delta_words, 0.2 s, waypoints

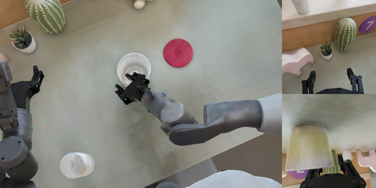R -46 963 208, -52 71 48, -68 0 -73, 33. L -290 835 201, -21 56 80, 97 0 25, 72. Camera 1038, 0 98 18, 100 0 0

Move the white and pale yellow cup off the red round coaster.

R down 4 near 1 tipaway 0 close 1
